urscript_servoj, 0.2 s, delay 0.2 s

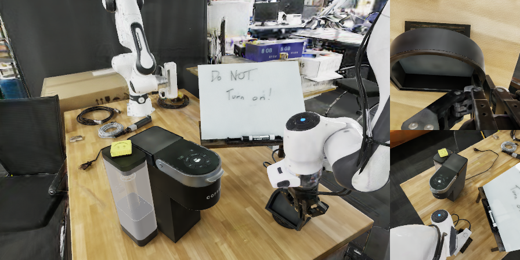R joints -47 24 16 -147 -70 159 -50, 346 -177 85, -9 -21 -97, -99 8 7, 9. Camera 217 403 669, 61 -63 -48, -73 -68 -4
servoj([-0.8150, 0.4269, 0.2858, -2.5695, -1.2249, 2.7757, -0.8662])
rq_move(228)

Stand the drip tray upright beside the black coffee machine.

servoj([-1.1826, 0.5433, 0.5755, -2.6056, -0.7652, 2.8814, -1.4225])
rq_move(254)
